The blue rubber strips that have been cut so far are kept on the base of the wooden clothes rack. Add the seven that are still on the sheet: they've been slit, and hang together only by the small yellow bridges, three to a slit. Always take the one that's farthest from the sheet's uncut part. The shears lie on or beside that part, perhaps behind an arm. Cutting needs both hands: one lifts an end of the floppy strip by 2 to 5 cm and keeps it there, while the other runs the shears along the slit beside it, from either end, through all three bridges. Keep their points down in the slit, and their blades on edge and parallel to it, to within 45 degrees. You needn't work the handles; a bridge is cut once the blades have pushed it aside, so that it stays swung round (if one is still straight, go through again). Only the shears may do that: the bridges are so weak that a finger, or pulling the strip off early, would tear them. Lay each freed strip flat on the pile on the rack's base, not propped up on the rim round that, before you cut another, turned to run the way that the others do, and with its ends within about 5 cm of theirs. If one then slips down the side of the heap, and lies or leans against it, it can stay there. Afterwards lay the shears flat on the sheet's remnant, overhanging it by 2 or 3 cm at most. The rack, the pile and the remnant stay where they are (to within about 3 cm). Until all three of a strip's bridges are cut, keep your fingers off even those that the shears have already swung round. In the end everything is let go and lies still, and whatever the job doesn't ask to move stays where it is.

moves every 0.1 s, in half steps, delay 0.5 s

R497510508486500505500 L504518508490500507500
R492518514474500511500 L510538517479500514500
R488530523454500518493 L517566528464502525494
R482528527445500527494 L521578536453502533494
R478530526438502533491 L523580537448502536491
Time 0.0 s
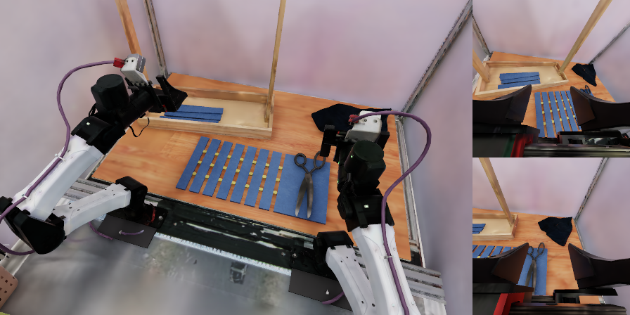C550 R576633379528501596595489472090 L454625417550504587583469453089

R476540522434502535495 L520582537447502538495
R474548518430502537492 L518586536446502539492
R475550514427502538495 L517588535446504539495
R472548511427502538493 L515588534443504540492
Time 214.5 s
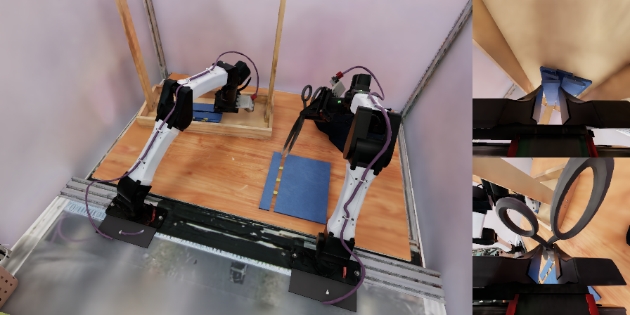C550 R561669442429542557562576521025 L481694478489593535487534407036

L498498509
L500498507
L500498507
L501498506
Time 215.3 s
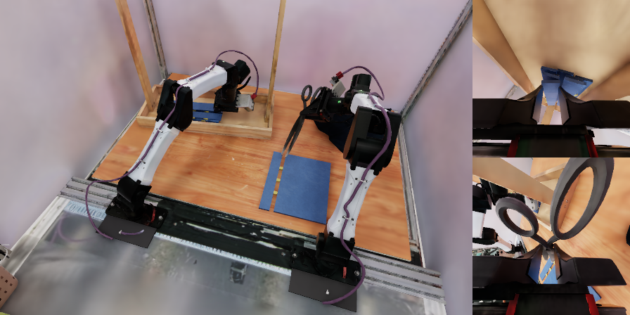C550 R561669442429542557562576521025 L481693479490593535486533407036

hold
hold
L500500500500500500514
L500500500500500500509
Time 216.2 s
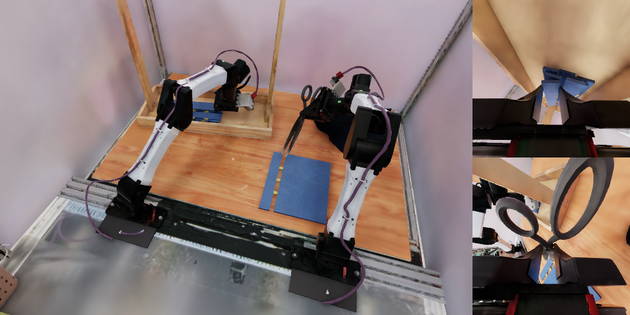C550 R561669442429542557562576521025 L481693479491593536486535407041

L496476485
L494450471
L493414445499504502500
L496376422499506502500
L511378388499526504500
L533396362498544506500
L545440342493560512507
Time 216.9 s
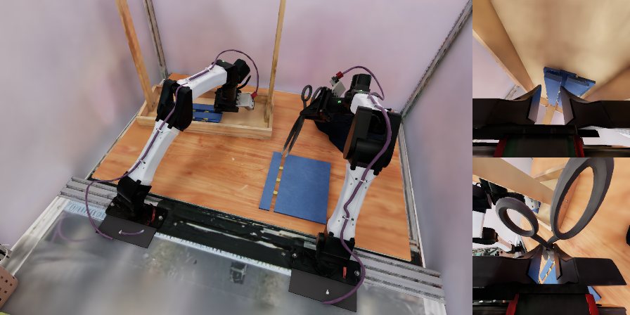C550 R561669442429542557562576521025 L481693480491593536486535407045

L557470350493568512507
L561488361493570510508
L557492363493570510500
L557484363492572507505
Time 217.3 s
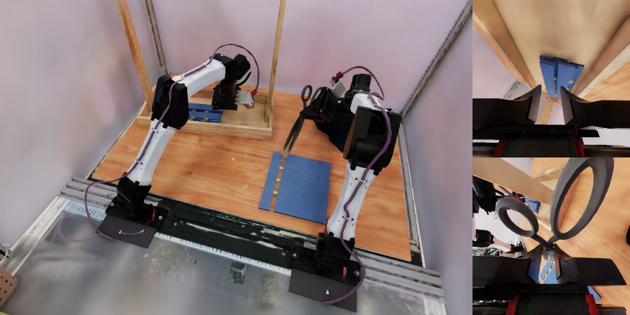C550 R561669442429542557562576521025 L480683470491593535480532407045

L558480359492572507500
L557482356491574506505
L555488352488574509500
L549492350487572510500
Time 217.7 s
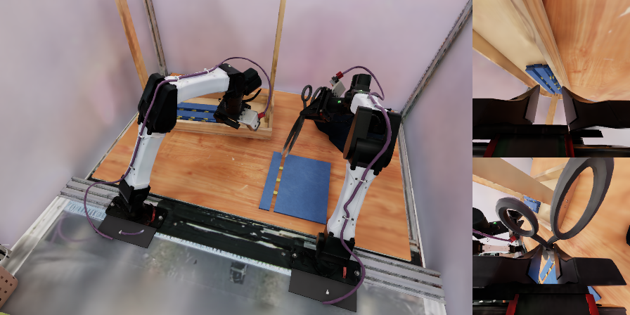C550 R561669442429542557562576521025 L488679445493595532448524418052

L547494350486572512500
L539496347484572515500
L532496347484572518500
L529496347486570519500
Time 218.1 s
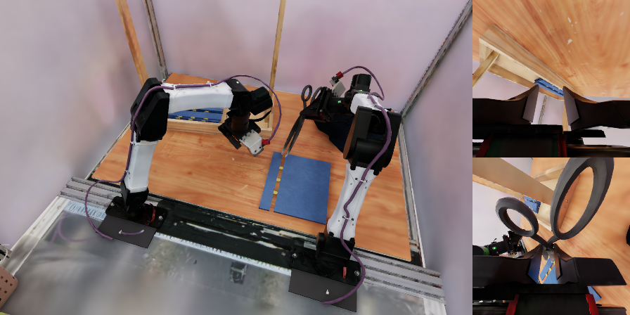C550 R561669442429542557562576521025 L498679425499595530421517441057

L529494347486570519500
L534500353486568519500
L539510357486566519500
R500510500 L538548391487550520500
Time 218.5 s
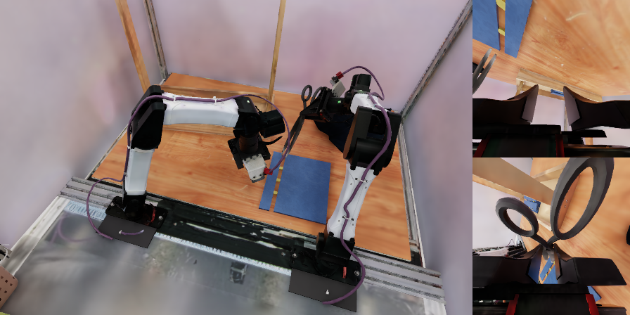C550 R561669442429542557561576521025 L509679403504597525404511473058

R500520500 L533578422488534519500
R502530501 L527590453492518514500
R502532504 L529586474494508508500
R502522507 L523554480493506502500
